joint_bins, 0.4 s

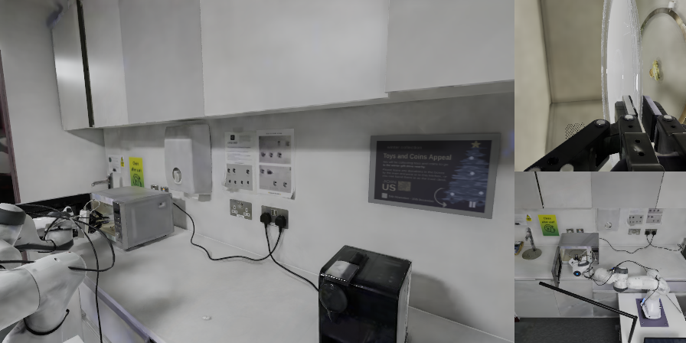R joints 107 75 -67 -72 -30 148 15, 756 -449 118, 16 -97 -17, -3 17 -98, 12. Camera -759 83 554, 63 -77 -13, -78 -63 -1

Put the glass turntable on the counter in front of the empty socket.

164 117 128 99 121 116 138 0
